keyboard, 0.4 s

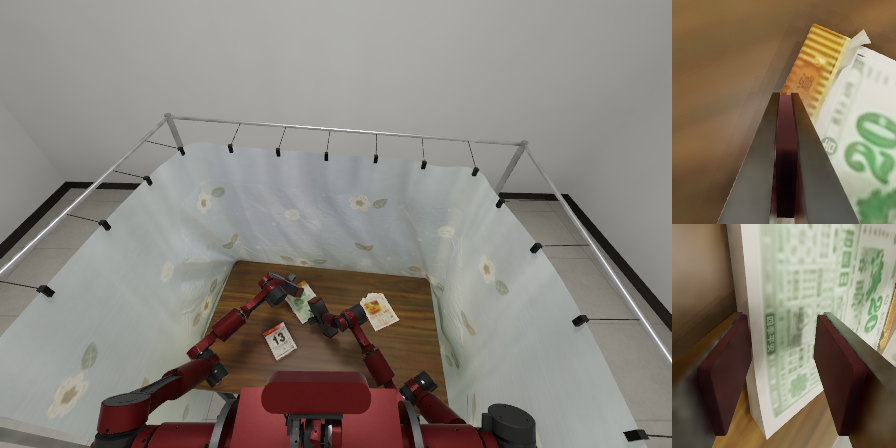R -59 1206 594, -38 77 51, -46 -64 62, 31. L -160 1197 724, 26 85 46, 87 -1 -48, 0. Camera 1236, 2 72 69, 100 -3 0

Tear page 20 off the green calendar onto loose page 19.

R> a5 r22 w3 i3 j2 x1 L> d2 f1 w1
